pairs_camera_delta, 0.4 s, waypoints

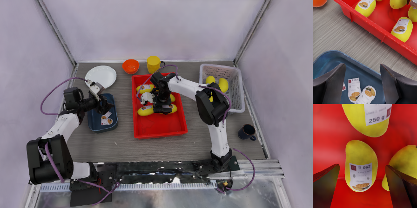R 44 18 1011, -23 52 82, -17 -85 49, 76. L -251 -14 914, 65 -36 67, 71 60 -37, 58. Camera 923, 0 -52 -85

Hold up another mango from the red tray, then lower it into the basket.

R: position x=+1 y=+10 z=+17 rotation rx=-1.3 ry=+1.7 rz=+0.2 grip=+1 | L: position x=+0 y=+0 z=+0 rotation rx=+0.1 ry=+0.0 rz=+0.1 grip=+1
